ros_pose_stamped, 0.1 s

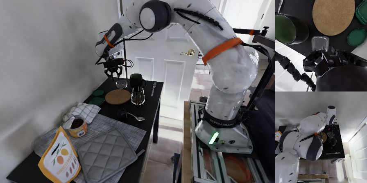R 637 -326 71, -9 -5 -99, 83 54 -11, 34. Camera 182 498 547, 27 -80 -54, -95 -30 -3
pose: {position: {x: 0.6367, y: -0.3260, z: 0.0715}, orientation: {x: -0.477, y: -0.877, z: 0.045, w: 0.027}}
gripper: {position: 0.0343}

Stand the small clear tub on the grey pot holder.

pose: {position: {x: 0.6366, y: -0.3255, z: 0.0690}, orientation: {x: -0.478, y: -0.877, z: 0.046, w: 0.027}}
